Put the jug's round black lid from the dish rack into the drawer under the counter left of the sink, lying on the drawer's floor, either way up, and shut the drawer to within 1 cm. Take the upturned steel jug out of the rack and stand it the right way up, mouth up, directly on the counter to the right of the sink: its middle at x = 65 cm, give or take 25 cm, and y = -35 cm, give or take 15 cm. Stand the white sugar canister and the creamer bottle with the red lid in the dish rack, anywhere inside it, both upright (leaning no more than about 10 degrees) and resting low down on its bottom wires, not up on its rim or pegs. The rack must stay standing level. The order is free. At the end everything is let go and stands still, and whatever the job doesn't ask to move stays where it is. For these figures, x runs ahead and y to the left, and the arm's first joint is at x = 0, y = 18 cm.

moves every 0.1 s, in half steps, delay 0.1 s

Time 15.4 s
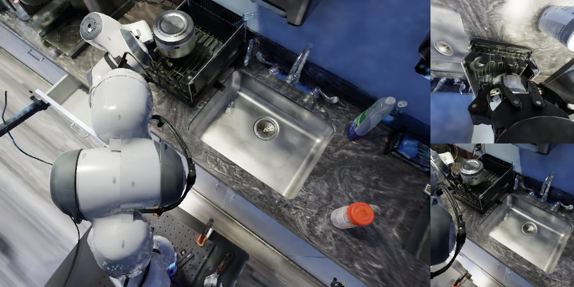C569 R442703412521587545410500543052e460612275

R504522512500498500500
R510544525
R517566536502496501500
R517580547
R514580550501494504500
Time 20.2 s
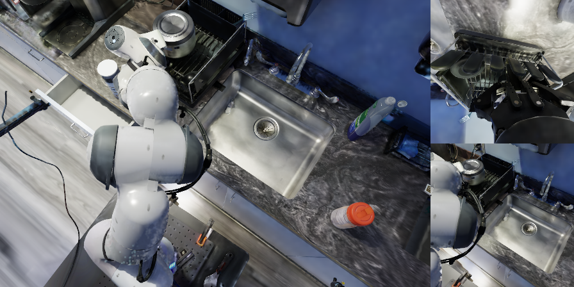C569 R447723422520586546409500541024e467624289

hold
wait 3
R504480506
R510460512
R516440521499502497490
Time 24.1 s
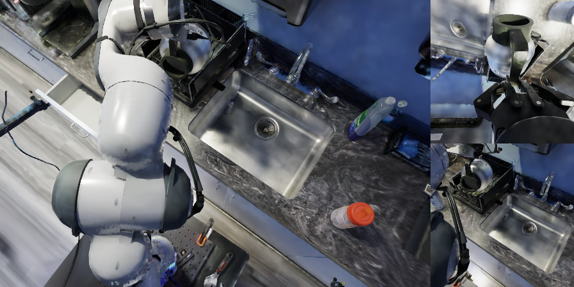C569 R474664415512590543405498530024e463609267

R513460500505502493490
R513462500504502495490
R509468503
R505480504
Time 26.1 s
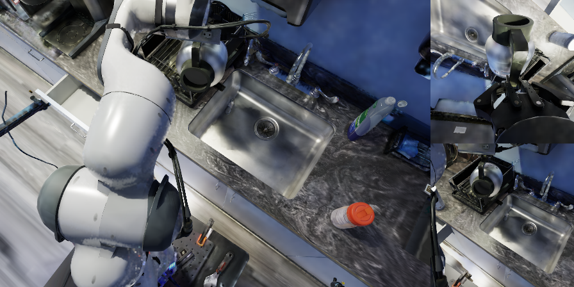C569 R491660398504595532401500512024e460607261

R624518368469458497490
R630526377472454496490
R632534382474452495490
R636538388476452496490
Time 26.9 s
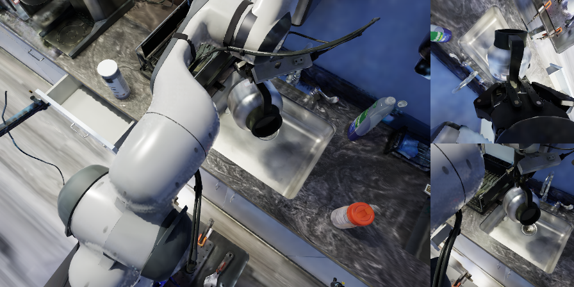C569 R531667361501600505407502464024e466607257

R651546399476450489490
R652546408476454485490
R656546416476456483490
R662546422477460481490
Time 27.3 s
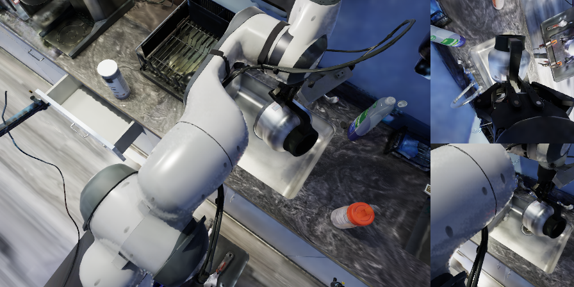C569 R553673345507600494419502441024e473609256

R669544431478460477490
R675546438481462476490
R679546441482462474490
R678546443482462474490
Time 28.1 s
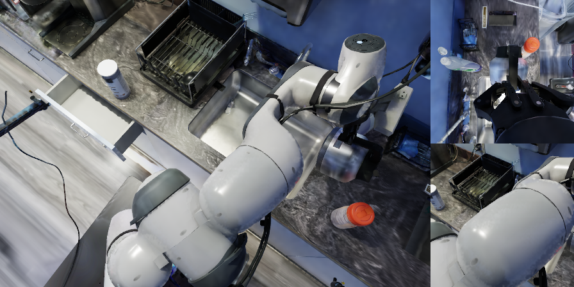C569 R602684321533592480447501415024e490618254

R677550451482470472490
R677554458485478471490
R677558464487484472490
R680560467487490472490
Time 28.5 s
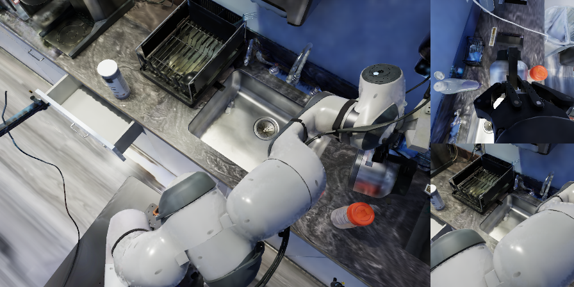C569 R627689309547585477457500410024e499625254

R683564470487492470490
R674562478489492473490
R664560482491492473490
R625560494493494478490
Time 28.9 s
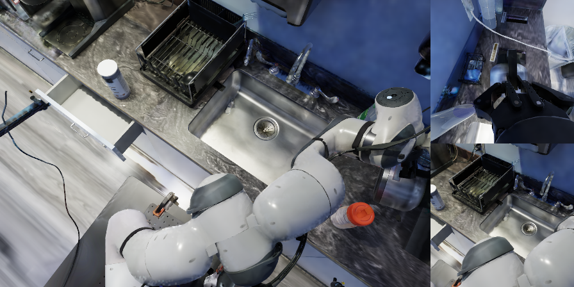C569 R651696300558577472458499409024e510638257

R594560504495494483490
R558558515498494489490
R537552520499494491490
R525538520498494493490
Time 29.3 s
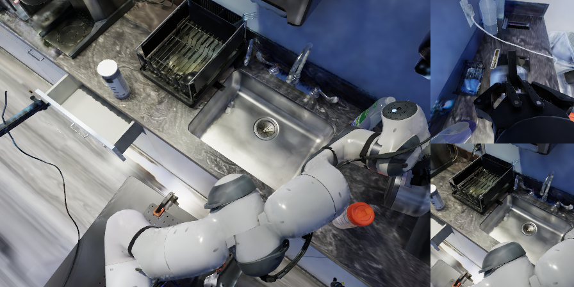C569 R662703297562573471458499409024e516650259

R519526518498494493490
R516518514498494493490
R515516512498494493490
R513518511498496495490
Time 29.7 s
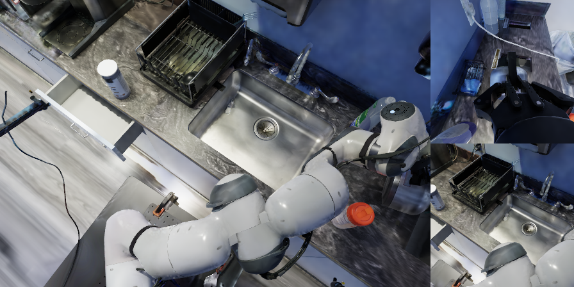C569 R663705298562573471459499409024e517653260

R513520511498496495490
R511520510
R507516509
R504508506
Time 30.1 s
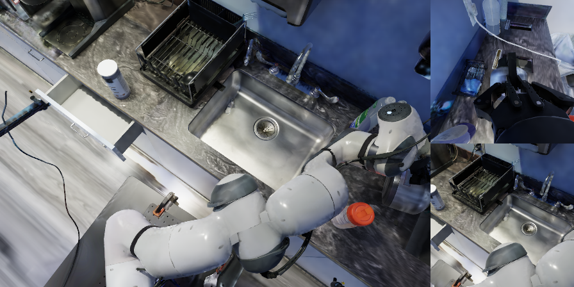C569 R665706299564571471461498408024e518654261

R501506503
R499506502
R474506512
R449504522
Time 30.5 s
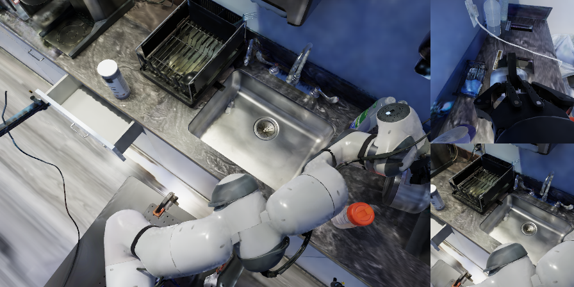C569 R665706299565570471460499408024e518654261

R425506530
R403508533
R390514528
R382518521498500506490
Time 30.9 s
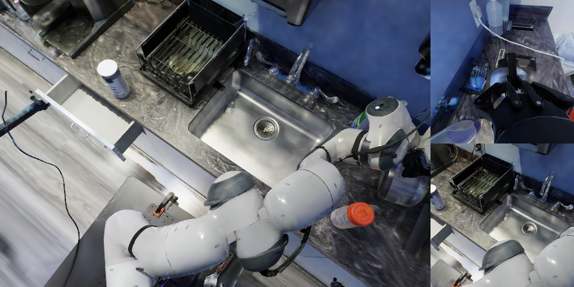C569 R660706306567569473461502408024e516650261

R379526516497500508490
R377532511497500508490
R376544508497502508490
R376554508497502508490
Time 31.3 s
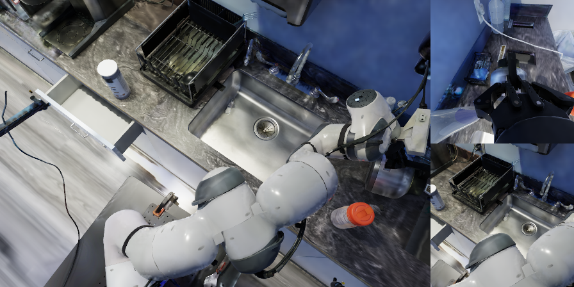C569 R649706312568569473461502408024e510640261

R376566506497502509490
R376578508498502510490
R378592507498502512490
R381604506498502512490
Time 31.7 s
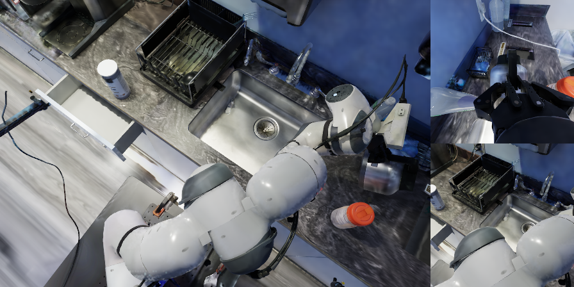C569 R638708317569567473461502408024e505633261

R387614502500502513490
R393624497499502515490
R403628493499504515490
R414622486498504512490e488494510
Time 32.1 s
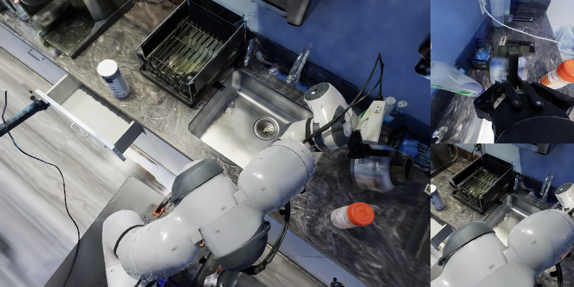C569 R627716322568568474462502408024e501630263

R427604484497502509490
R435590485497502508490
R442578485498502506490
R448572485498502506490
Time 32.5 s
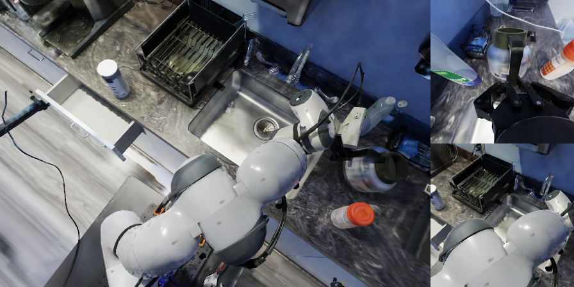C569 R619728324567569473462502408024e501631265

R453566483498502506490
R457560483498502506490
R460556481498502506490
R463554480497502508490
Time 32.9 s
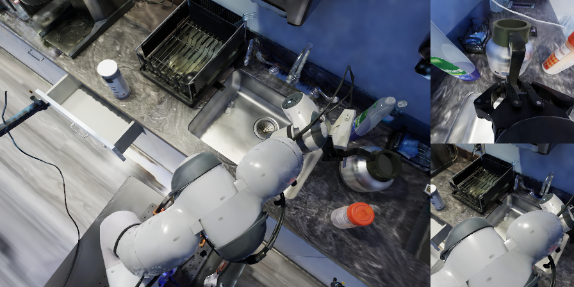C569 R615734325567569474462502408024e501632267

R468546478497502508490
R473538475498504506490
R475530474498504506490
R475528474498502506490
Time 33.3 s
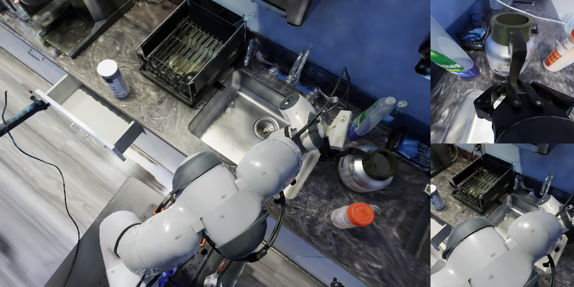C569 R614737326567570474462502408024e502633267

R475526474496502505490
R475524474496502505490
R478522477498502506490
R483512481
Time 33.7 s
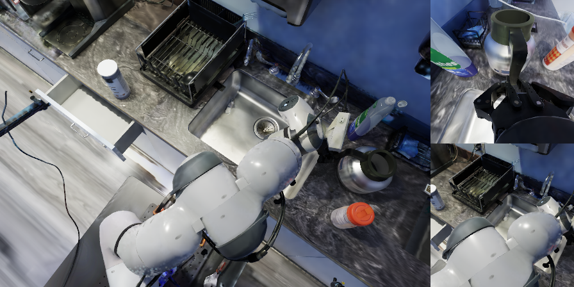C569 R613739325566570473461500408024e502633267

R490504488
R494496494
R495492496
R496492499
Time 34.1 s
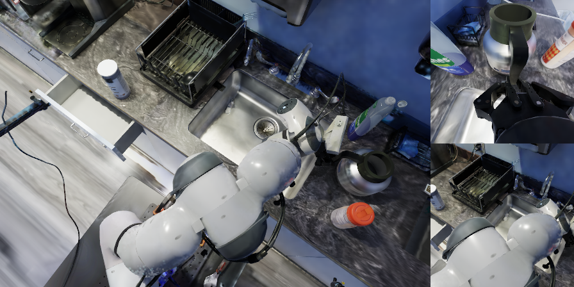C569 R611742323565571472461499408024e502632267

R496492499
R497492501
R499494502
R499494504
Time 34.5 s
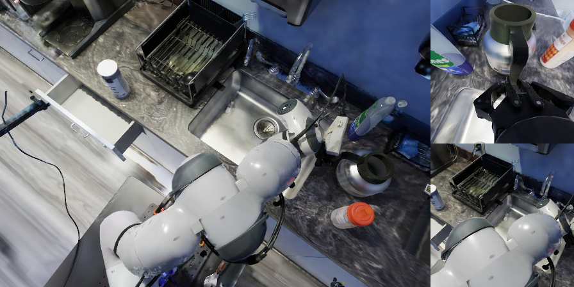C569 R611741322565571472461500408024e501632267

R501496504
R501496504
R501496504
R501496504
R501498503
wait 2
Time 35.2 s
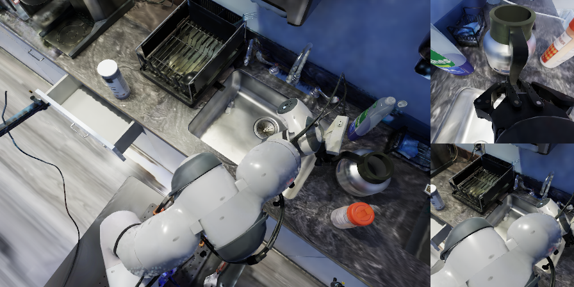C569 R611741323564571473461500408024e501632266

hold
R502498501498500499540
R500498500498500499540
R482478508498500499540
R463464514498500499540
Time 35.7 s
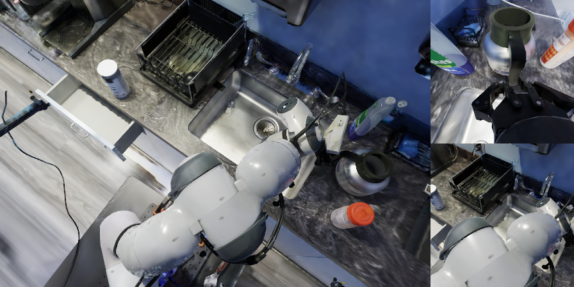C569 R611739323565571473461500408042e500630266

R442452519499500502540
R427442518499502502535
R427428491500498506526
R431418462501494509517
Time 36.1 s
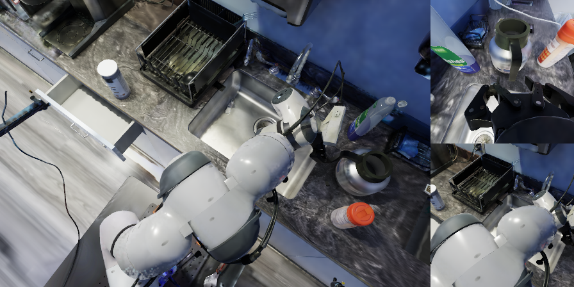C569 R605730328565571473462501408075e495626265

R449414418503488516508
R463414385506482519500
R476420366507480522500
R479424357508478520500
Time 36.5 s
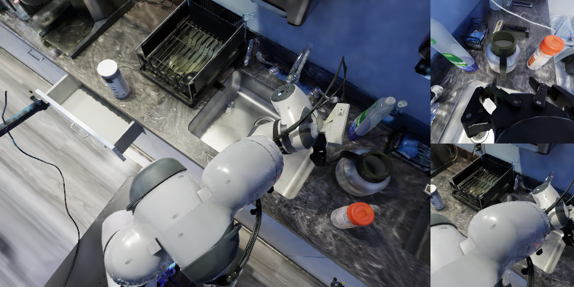C569 R599714316561576478468498405087e483614256

R486440357508482518500
R491452359508484513500
R504470359505490508500
R515484359505494504500
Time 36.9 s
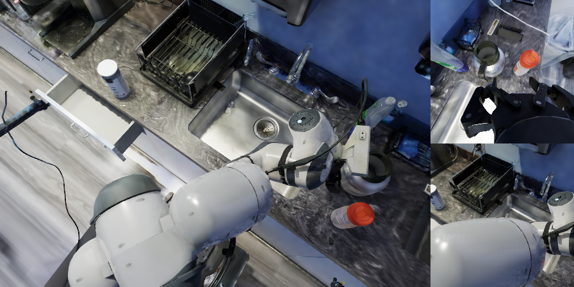C569 R600704296556581484475498403087e472607248

R518496379506496502500
R519502401506498502500
R512506443
R506508477
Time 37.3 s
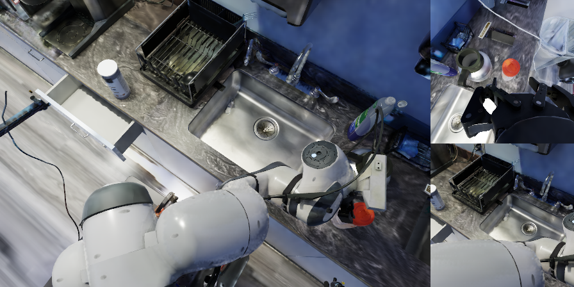C569 R603701277555582485476498403087e467605244

R501510498
R501510504
R501508504
R501508503
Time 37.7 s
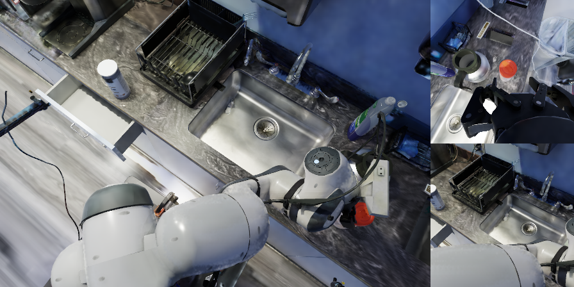C569 R603701275555582485477498403087e467605244

R502508501
R503506499
R503504499
hold
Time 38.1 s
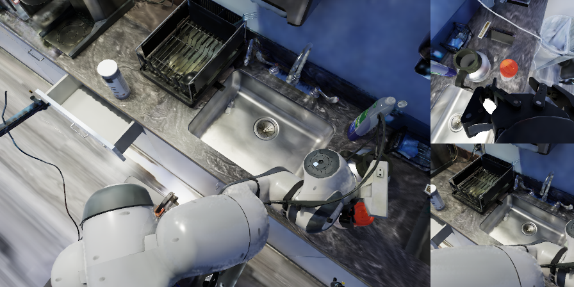C569 R603702275555582487477500403087e467605243

hold
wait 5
R518520498
R534538493
R553558489
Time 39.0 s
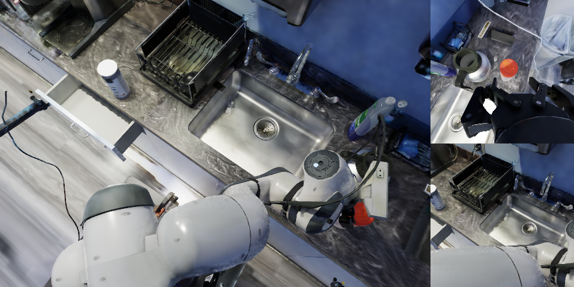C569 R603703275555583487477500403087e468606243

R569568486
R572568490
R570566493
R565558496
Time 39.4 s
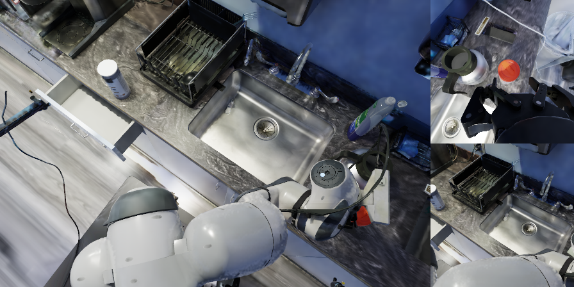C569 R609713272554583487478499402087e477609243

R561550496
R556544497500502494500
R554542498500502494500
R542528500500502494500
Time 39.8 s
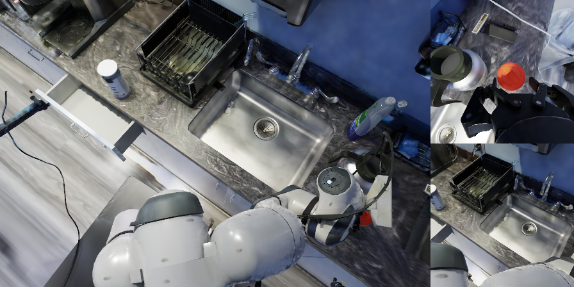C569 R615721271554583487478499402087e486613242

R533514503
R524502504
R519494505
R516492504
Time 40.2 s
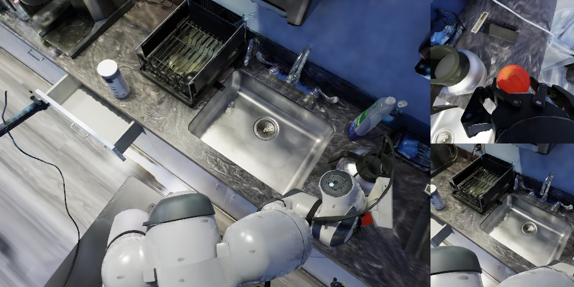C569 R618725271554583487478499402087e490616242

R512496502
R509500499
R504502499
hold
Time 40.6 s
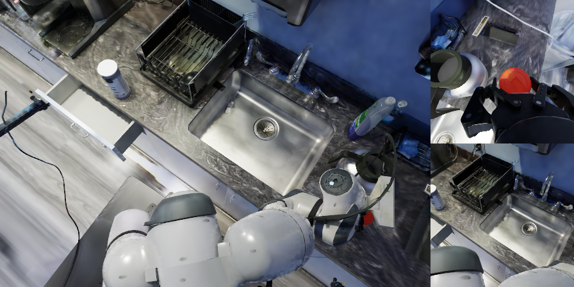C569 R620724272556582487478500403087e490616242

hold
hold
hold
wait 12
R498498499500500500460
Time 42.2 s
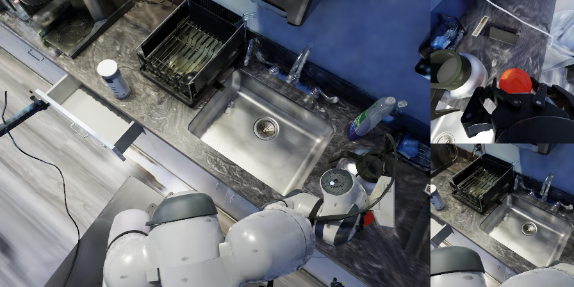C569 R620724271556582487477500403087e491616242

R498498499500500500460
R498498499500500500460
R498498499500500500460
R498498499500500500460
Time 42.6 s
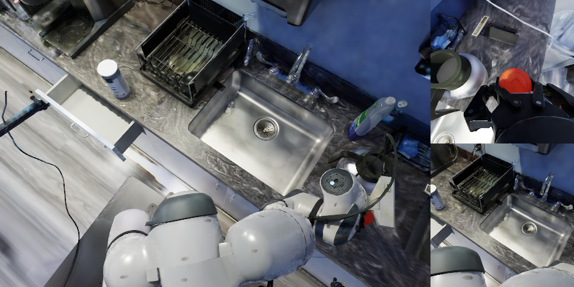C569 R620724271556582487477500403074e491616242

R498498499500500500460
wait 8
R498468499
R498438499
R492398505
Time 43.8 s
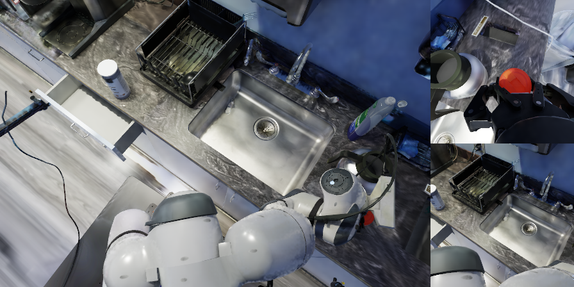C569 R620723271556582486477500403074e490616242

R484368509500496500490
R444372537500484500490
R405390563500476500490
R367420586498468499490
